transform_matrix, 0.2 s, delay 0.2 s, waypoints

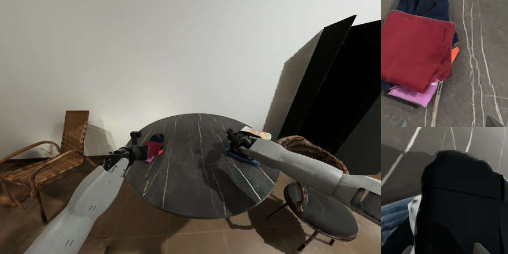R 837 -251 123, 86 -6 -51, 32 -72 62, 36. L 643 324 201, 87 -1 -49, 0 -100 1, 50. Base. Camera 149 62 608, 88 1 -47, 1 -100 -1
right matrix: 0.404 0.317 0.858 0.837 0.693 -0.719 -0.061 -0.251 0.598 0.619 -0.510 0.123; gripper: 0.036
left matrix: 0.486 -0.004 0.874 0.643 0.006 -1.000 -0.008 0.324 0.874 0.009 -0.486 0.201; gripper: 0.050
base: 0.000 0.000 0.000

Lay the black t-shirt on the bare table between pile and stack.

right matrix: 0.404 0.317 0.858 0.837 0.693 -0.719 -0.061 -0.248 0.598 0.619 -0.510 0.121; gripper: 0.000
left matrix: 0.478 -0.007 0.878 0.643 0.012 -1.000 -0.014 0.323 0.878 0.017 -0.478 0.202
